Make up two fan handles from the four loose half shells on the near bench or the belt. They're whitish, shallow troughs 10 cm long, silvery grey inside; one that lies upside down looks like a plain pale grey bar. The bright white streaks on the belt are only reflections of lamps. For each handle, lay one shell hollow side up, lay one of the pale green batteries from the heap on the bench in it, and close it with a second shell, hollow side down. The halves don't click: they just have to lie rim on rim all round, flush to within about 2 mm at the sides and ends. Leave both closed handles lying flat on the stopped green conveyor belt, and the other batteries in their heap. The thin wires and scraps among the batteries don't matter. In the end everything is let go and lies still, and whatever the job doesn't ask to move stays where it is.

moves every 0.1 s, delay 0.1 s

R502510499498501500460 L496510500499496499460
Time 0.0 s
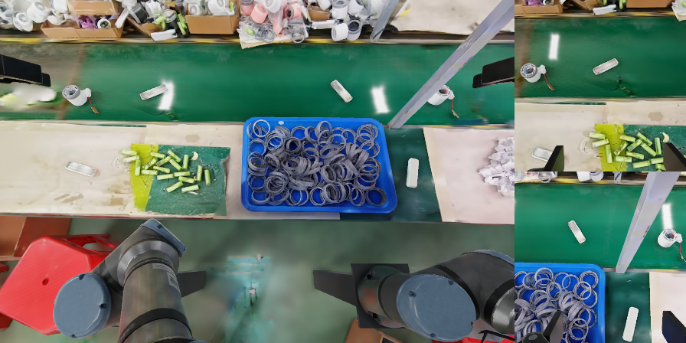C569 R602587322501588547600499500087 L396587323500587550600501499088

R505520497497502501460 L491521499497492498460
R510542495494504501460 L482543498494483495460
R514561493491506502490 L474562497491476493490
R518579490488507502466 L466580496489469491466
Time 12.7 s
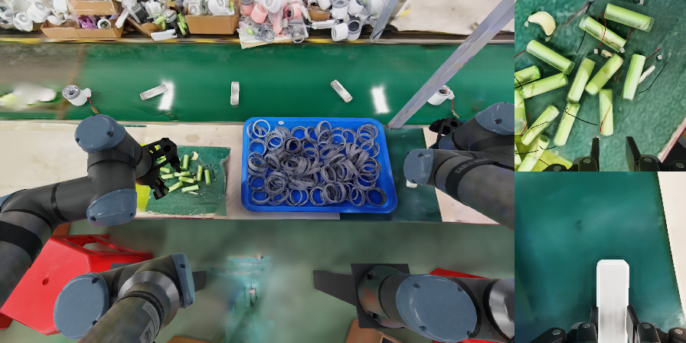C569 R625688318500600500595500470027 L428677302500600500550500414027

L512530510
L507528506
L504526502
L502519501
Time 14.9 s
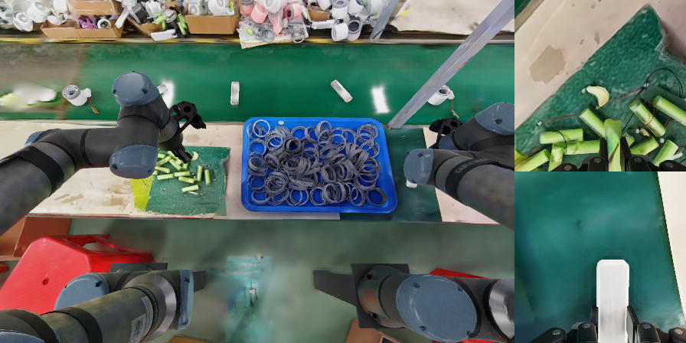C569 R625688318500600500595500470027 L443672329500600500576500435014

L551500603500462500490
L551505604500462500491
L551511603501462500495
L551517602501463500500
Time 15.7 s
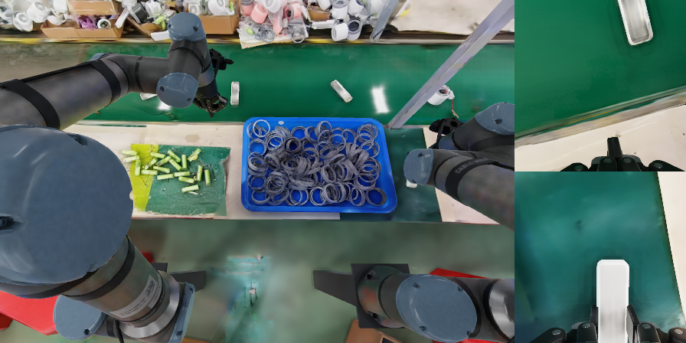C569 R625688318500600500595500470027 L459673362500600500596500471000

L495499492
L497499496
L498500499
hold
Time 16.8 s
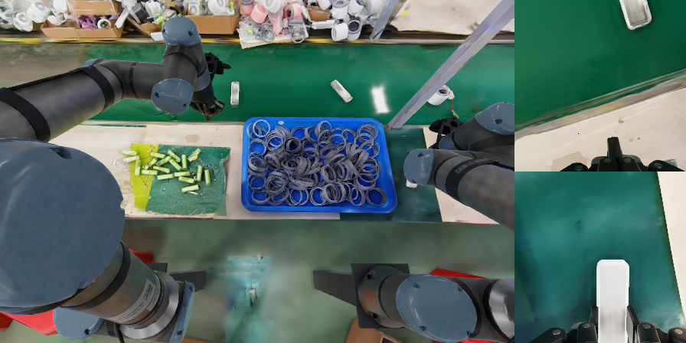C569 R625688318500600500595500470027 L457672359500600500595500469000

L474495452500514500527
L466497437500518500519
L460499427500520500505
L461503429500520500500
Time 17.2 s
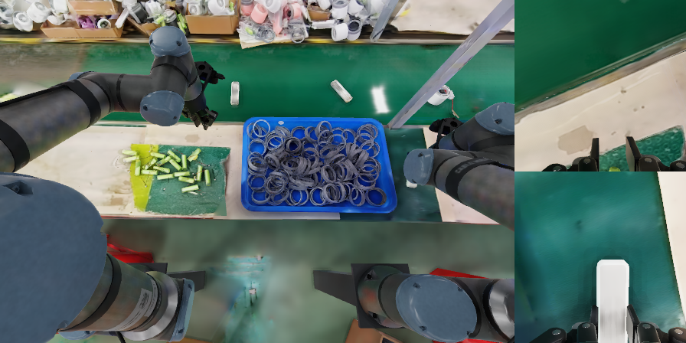C569 R625688318500600500595500470027 L450671347500600500590500457028

L463507433500519500500
L471508446500515500500
L478508458500512500500
L486506472500508500500
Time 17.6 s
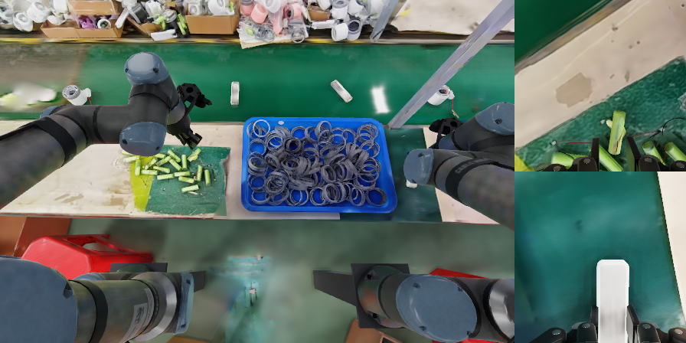C569 R625688318500600500595500470027 L442673332500600500583500444028

L492504483500505500500
L496503491
L498502496
L499501498
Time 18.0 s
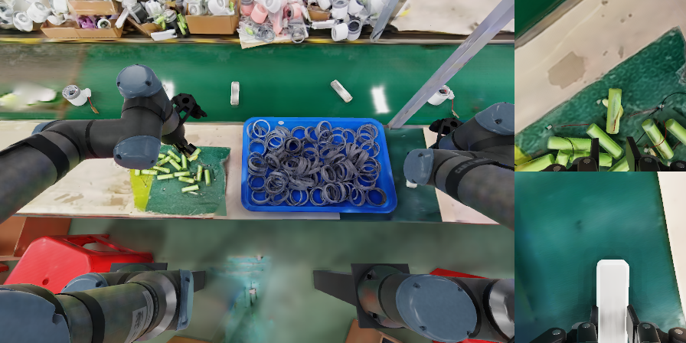C569 R625688318500600500595500470027 L440674328500600500581500441028

hold
hold
hold
hold
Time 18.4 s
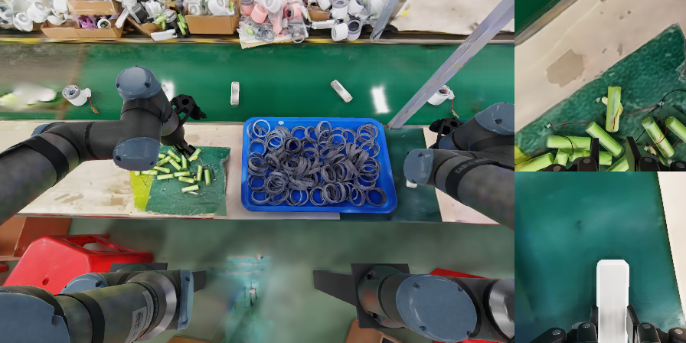C569 R625688318500600500595500470027 L440674328500600500581500441028

L506506506500502500500
L512512512500505499500
L515520514500506499500
L516525516500506499500
L512526513500505500500
L509526509500503500500
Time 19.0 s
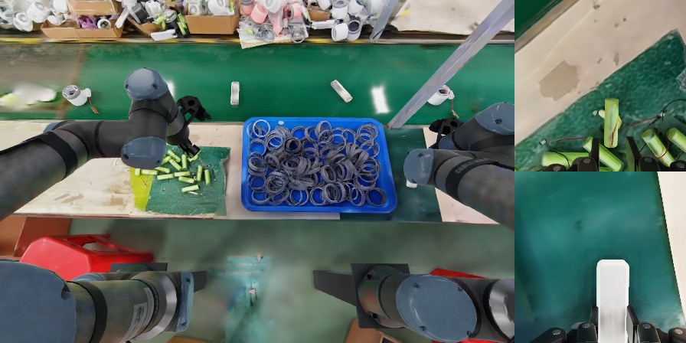C569 R625688318500600500595500470027 L443679331500600500578500437028

L505524506
L503522504
L501517501
L501511500
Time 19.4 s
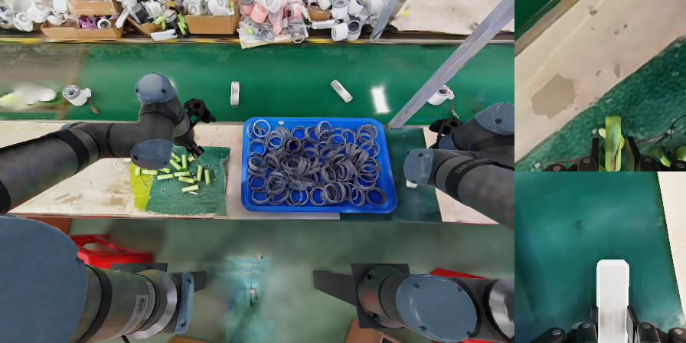C569 R625688318500600500595500470027 L444684332500600500577500436028

L501506499500501500473
L501502499500501500473
L501501499500500500473
hold
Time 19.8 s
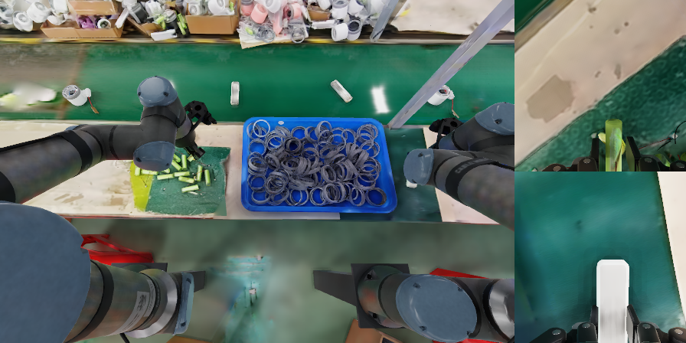C569 R625688318500600500595500470027 L444685332500600500577500436020

L500500500500500500480
L500500500500500500487
L500500500500500500487
L500490500500500500487
L500479500
L507464513500495500490
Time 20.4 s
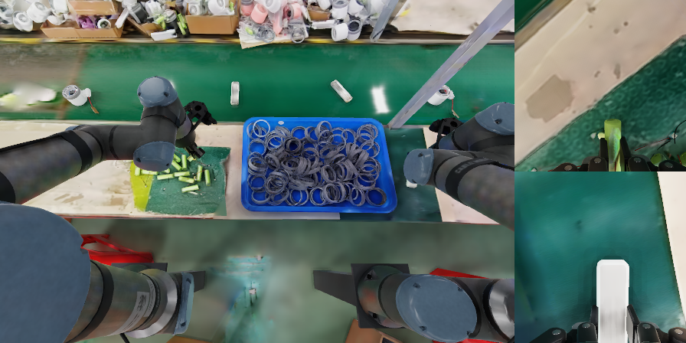C569 R625688318500600500595500470027 L444685332500600500577500436014

L513452528500490500490
L524456551500481500490
L533463570500474500490
L541476585500469500490
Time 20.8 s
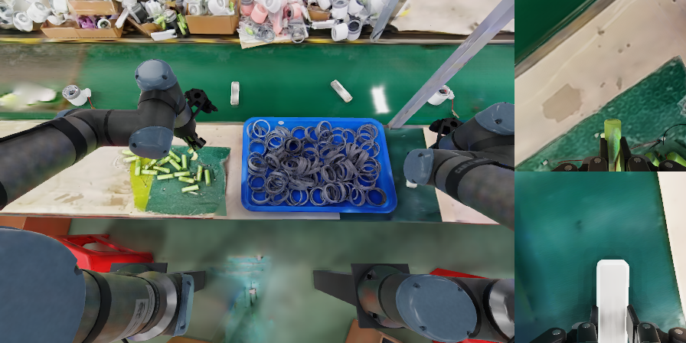C569 R625688318500600500595500470027 L448675339500600500583500444014

L545486593500465500490
L548498597500464500490
L548508598500463500490
L545517590500466500490
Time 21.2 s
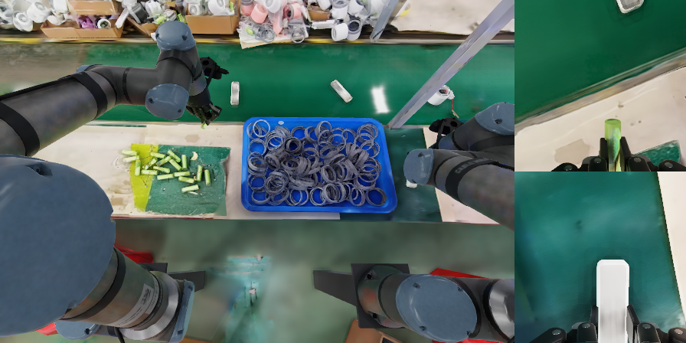C569 R625688318500600500595500470027 L458672362500600500595500470014

L541524582500469500490
L532524565500476500490
L525522550500481500490
L516516533500488500490
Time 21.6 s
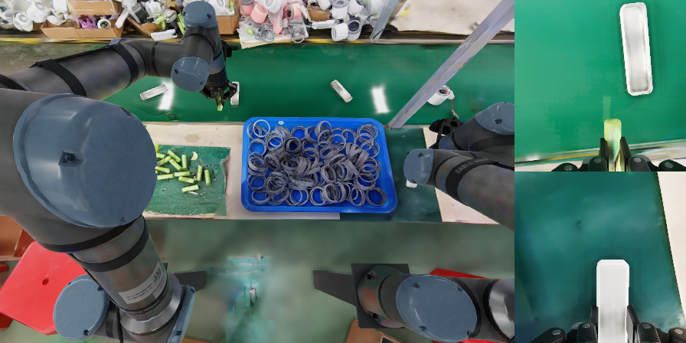C569 R625688318500600500595500470027 L467677380500600499600500494014

L510510520500493500490
L506505511500496500490
L503502506
L502501504
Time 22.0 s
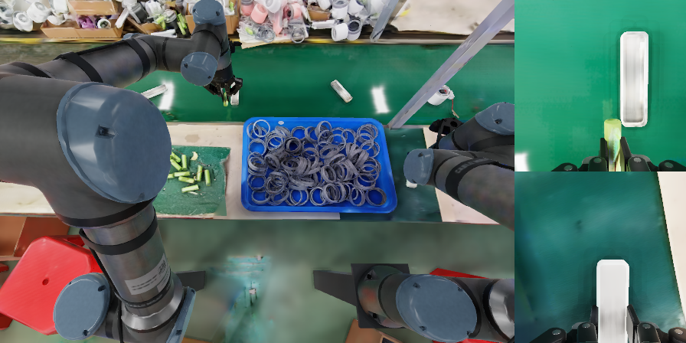C569 R625688318500600500595500470027 L469680384500600499600500500014

L501500502
hold
hold
hold
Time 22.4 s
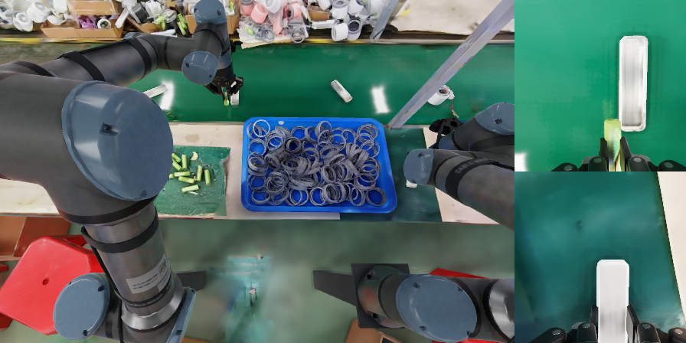C569 R625688318500600500595500470027 L470680385500600499600500501014

hold
L503501508
L508503517
L514506530
L519508540
L518513539
L516518534
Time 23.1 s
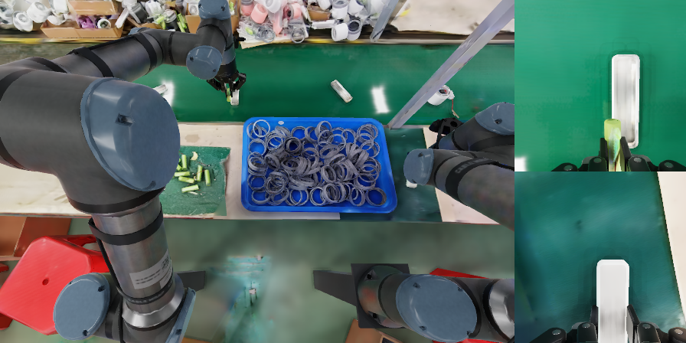C569 R625688318500600500595500470027 L473681392500600500600500500014

L511519524
L507519515
L504514508
L502510504
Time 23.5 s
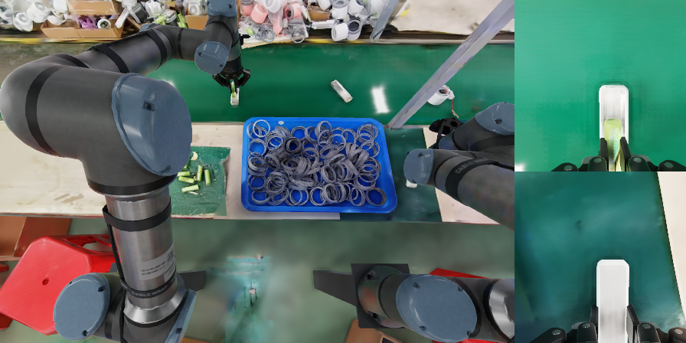C569 R625688318500600500595500470027 L475686398500600499600500500014

L501506502
L501503501
hold
hold
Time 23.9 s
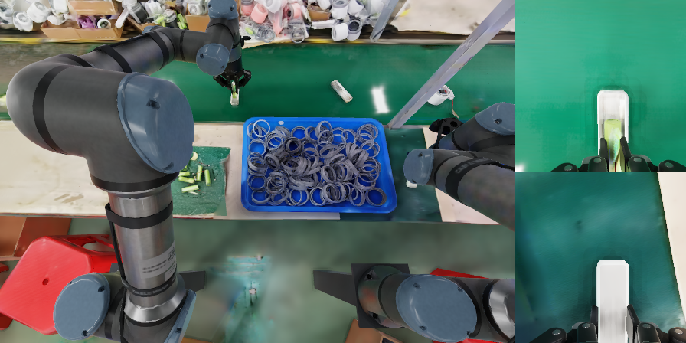C569 R625688318500600500595500470027 L476687398500600499600500500014

hold
hold
R500489500 L500500500500501500514
R500478500 L500500500500501500514
R484463501 L500499500500501500514
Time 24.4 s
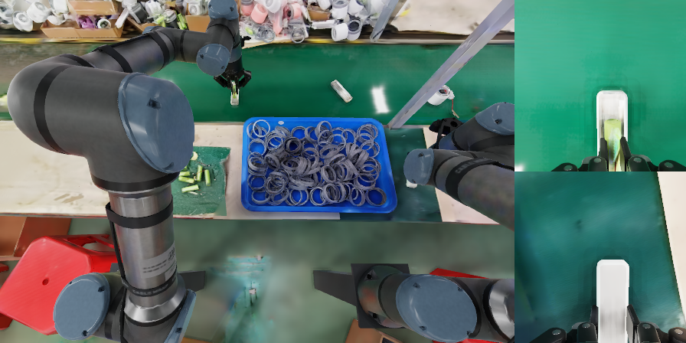C569 R625687317500600500595500470027 L476687398500600499600500500014

R469451502500498500490 L500499500500501500514
R445448503500497500490 L500489500500500500513
R426449503500496500490 L500478500
R412453506500495500490 L497461487
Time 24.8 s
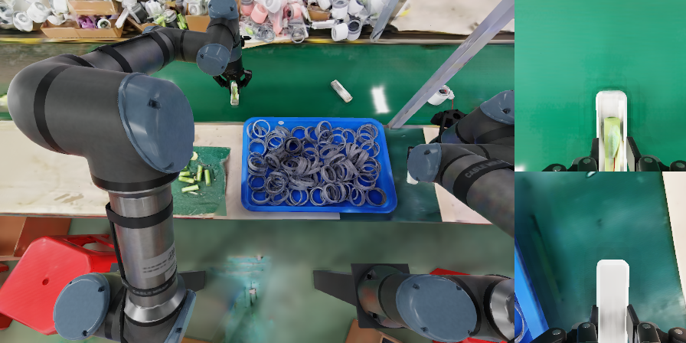C569 R616676318500600500596500472027 L476686398500600499600500500028

R403457509500495500490 L495445474501498500500
R400464518500494500490 L491439452501497500500
R398468525500494500490 L487439432500495500500
R399475535500494500490 L484448416500494500500
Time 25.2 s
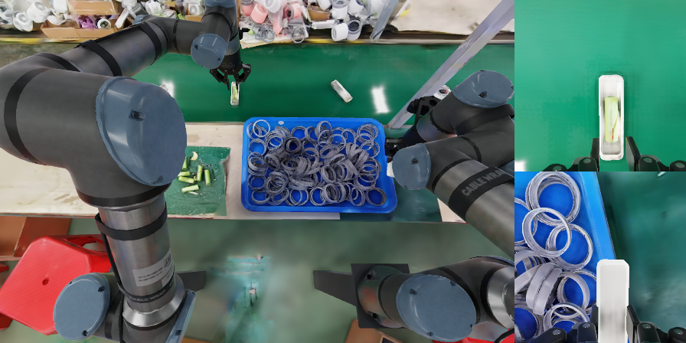C569 R593667321500600500597500476027 L475673392500600500600500501027

R400480543500494500490 L482456405499493500500
R402486550500494500490 L481468398499493500500
R404490556500494500490 L480478394500493500500
R407494561500494500490 L479488391500493500500
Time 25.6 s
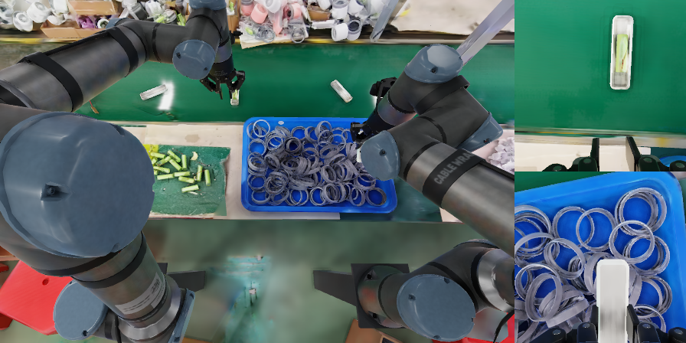C569 R569662332500600500598500481027 L471663369500600500600500506027

R409497565500494500490 L479495390500493500500
R410500567500494500490 L479504390500493500500
R411501568500494500490 L479511390500493500500
R410504568500494500490 L480520392500493500500
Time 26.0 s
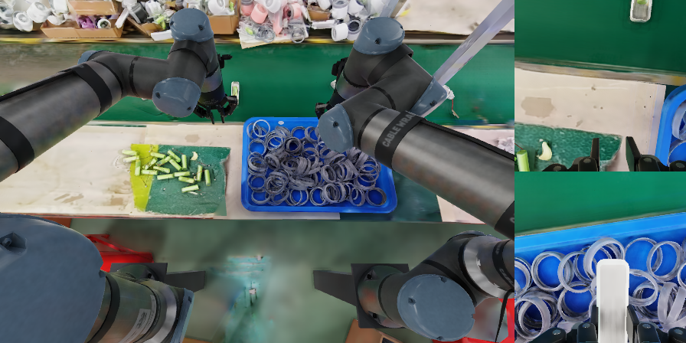C569 R548661347500600500599500486027 L466662343500600500599500512027

R410506568500494500490 L480526393500493500500
R409510566500494500490 L482531403500493500500
R408513564500494500490 L484533412500494500500
R407518561500494500490 L487529430500495500500
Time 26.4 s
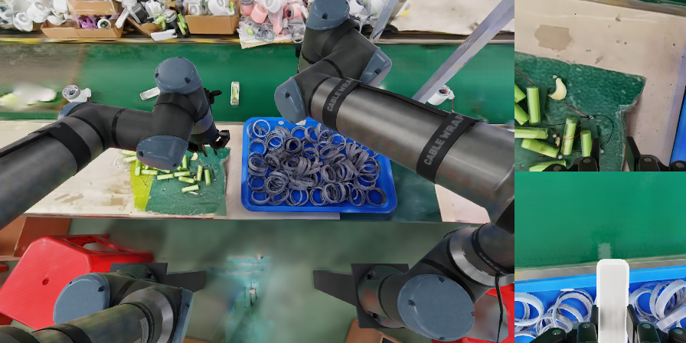C569 R526662363500600500600500491027 L462667319500600500599500517027

R406522558500494500490 L490525445499496500500
R406528554500494500490 L493518463
R406532551500494500490 L496511477
R418540542499495500490 L497507487
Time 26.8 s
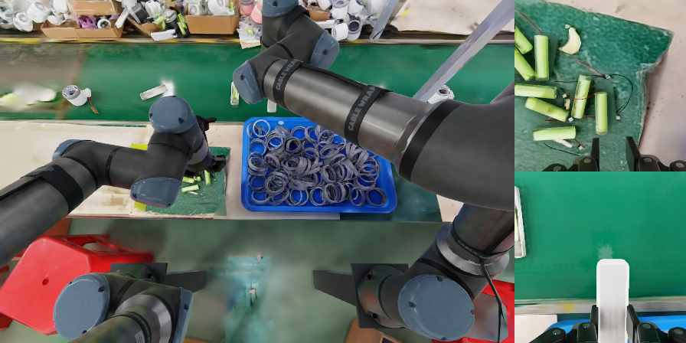C569 R503667377500600500600500496027 L460673307500600500598500520027

R430548535499496500490 L498504493
R452546523499497500490 L499502495
R469543514 L499502497
R483531508 L499501498
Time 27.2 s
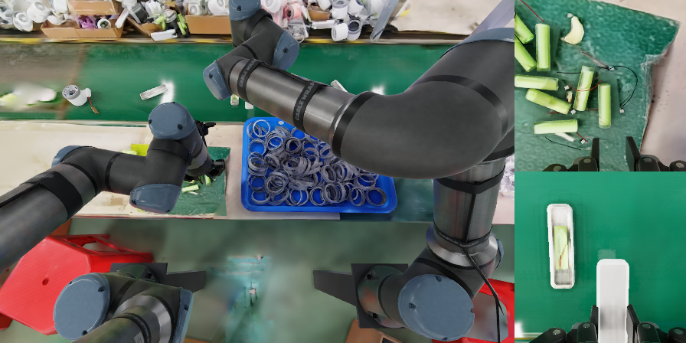C569 R488678385500600500600500499027 L459673306500600500598500520027

R491520504
R495512502
R497506501
R498503500
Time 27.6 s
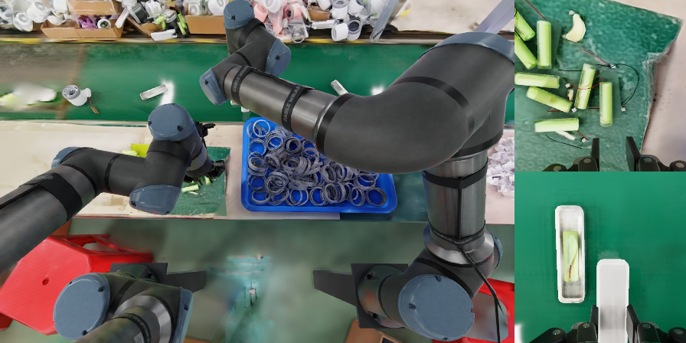C569 R486683386500600499600500500027 L459674305500600499598500521027

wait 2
R501498500
R501498500
R501498500
R501498500
R501498500
R501498500
hold
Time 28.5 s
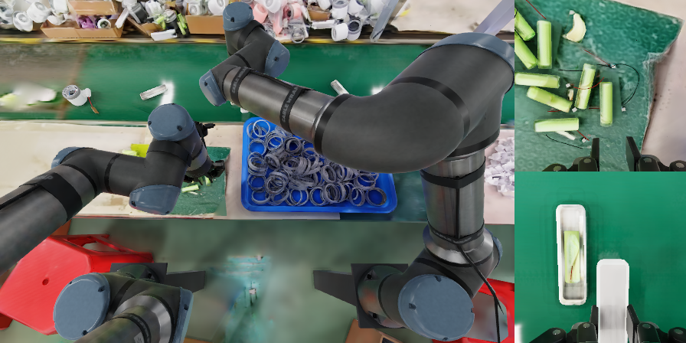C569 R486683386500600499600500500027 L459674305500600499598500521027

hold
hold
hold
hold
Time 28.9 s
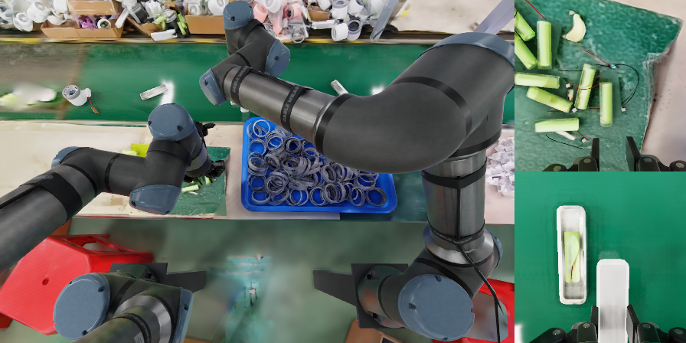C569 R486683386500600499600500500027 L459674305500600499598500521027

hold
R493502509 L499507505
R485503518 L497514511
R476505530 L497522514
R470508538 L496529515
R471511536 L497531511
R475514531 L497531506
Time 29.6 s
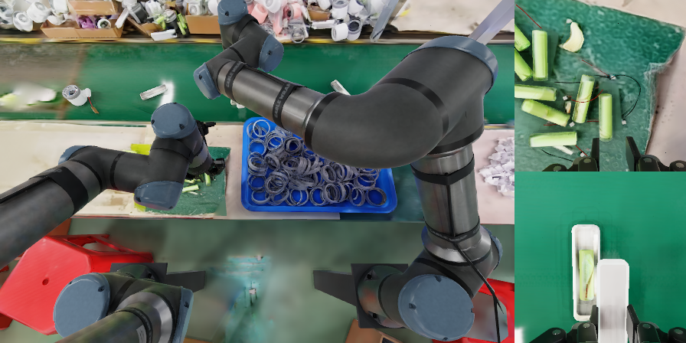C569 R480683393500600500600500500027 L459679309500600500598500521027

R483513521 L498529502
R490510513 L498526500
R494507507 L499519499
R497504504 L499513498
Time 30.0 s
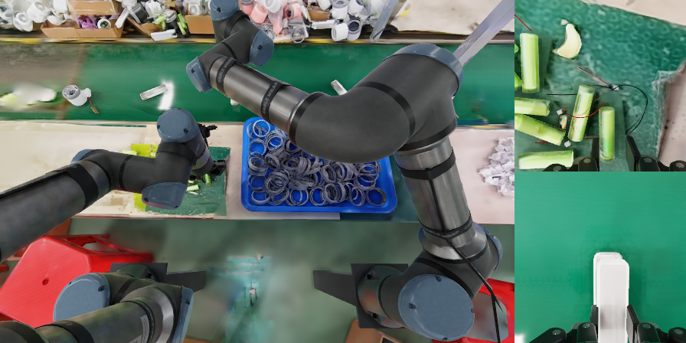C569 R476686398500600500600500500027 L458685310500600500598500521027

R499503502 L499507498500500500473
R499502501 L499503498500500500473
L499502498500500500473
L499501498
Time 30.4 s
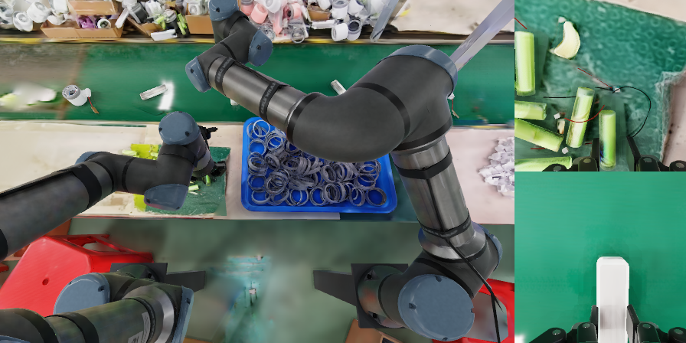C569 R476687398500600499600500500027 L458686310500600500598500520020

L499501498500500501481
L499501498500500501487
L499501498500500501487
L500501498500500500487
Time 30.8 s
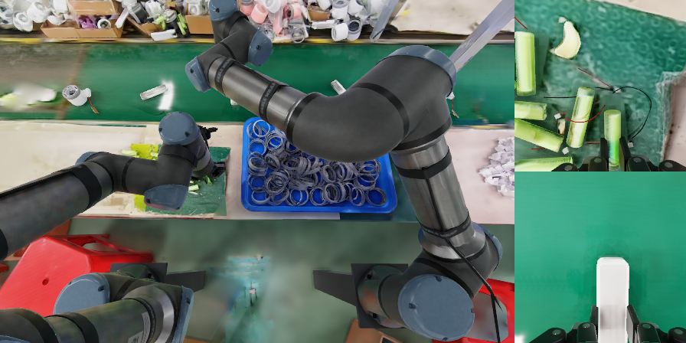C569 R476687398500600499600500500027 L458686310500600500598500520014

L500501498
hold
hold
hold
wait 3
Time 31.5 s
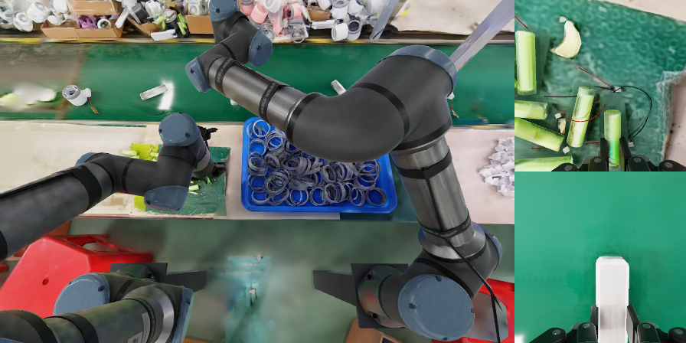C569 R476687398500600499600500500027 L458686310500600501598500520014

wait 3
R500502500
R500502500
R500503500
R500504500
R501505500
R501505500
R501505500
R501504499
R501504499
R501504499
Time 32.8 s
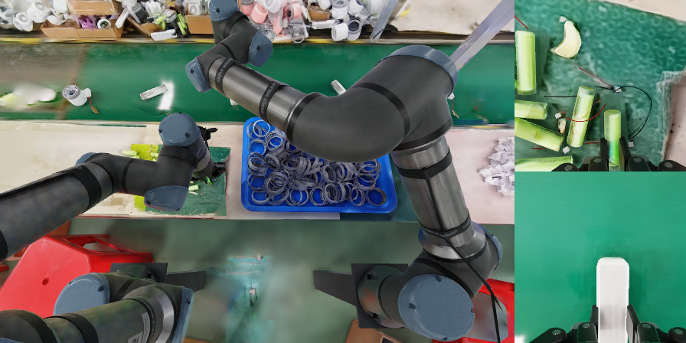C569 R475687398500600500600500500027 L458686310500600501598500520014

R501503500
R501502500
hold
hold
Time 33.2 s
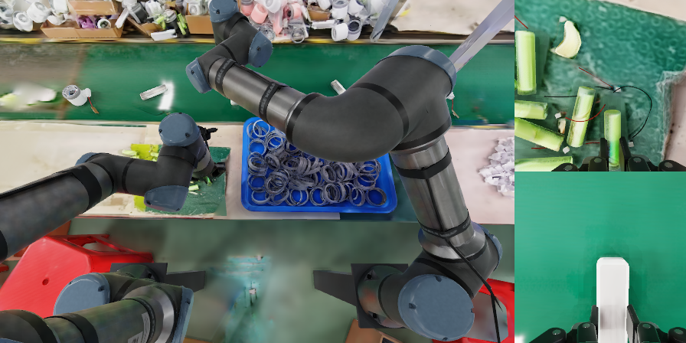C569 R476687398500600500600500500027 L458686310500600501598500520014

hold
R500500500501500500515
R500500500501500500515
R500500500501500500515 L500489499
R501500500500500499515 L500478499
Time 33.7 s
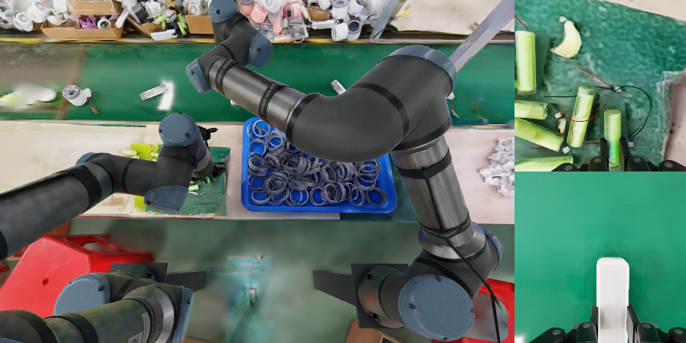C569 R476688398500600500600500500027 L458686310500600500598500520014

R501488500500500499515 L489464512500506500490
R500476500 L478453528500512500490
R518462500500497500500 L460456548500521500490
R536452499500494501500 L446463564500529500490
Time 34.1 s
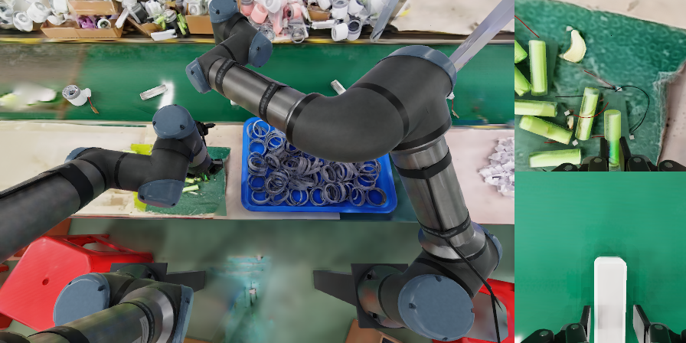C569 R476686398501600499600499500042 L455678313500600500599500514014

R562452499501490501500 L435473575500535500490
R584459497500488501500 L429481582500538500490
R598468496500485501500 L425488586500540500490
R606475495501484501500 L423492587500540500490
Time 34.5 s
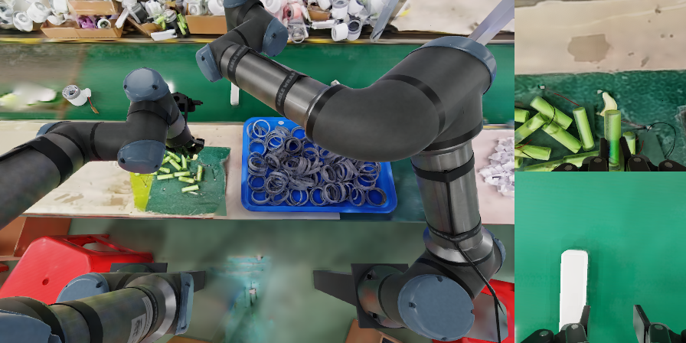C569 R492676398501600499600499508042 L440672331500600499599500485014

R610482495501483500500 L422496588501541500490
R612486495501483500500 L422499588501541500490
R613491495501483500500 L422503589501541500490
R614494495500483500500 L422507589500541500490
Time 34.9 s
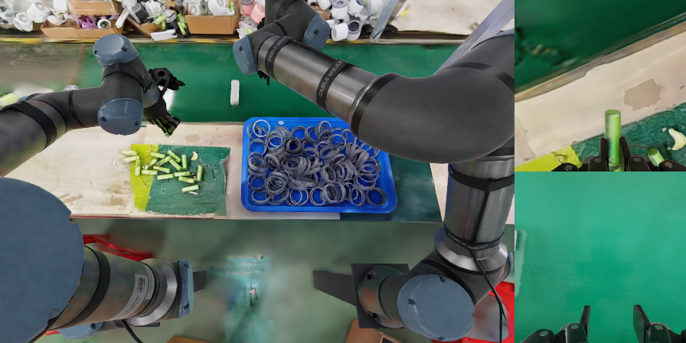C569 R518673397501600500597499522042 L421672351500600500588500453014

R614498495500483501500 L423512588500541500490
R614501495500483501500 L423517587500540500490
R613506495501483501500 L429521580500537500490
R612510495501483501500 L434523574500534500490
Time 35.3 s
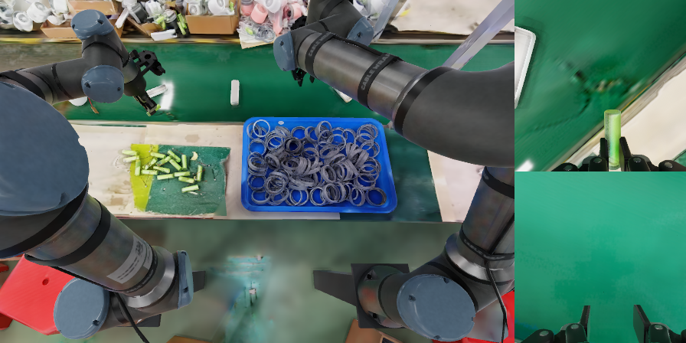C569 R546673396501600499593500536042 L403675372500600500568500426014

R604512495501484500500 L447521559500528500490
R596514496501486500500 L458518547500522500490
R577512496501488500500 L472512531500514500490
R560510498501491500500 L483507519500509500490
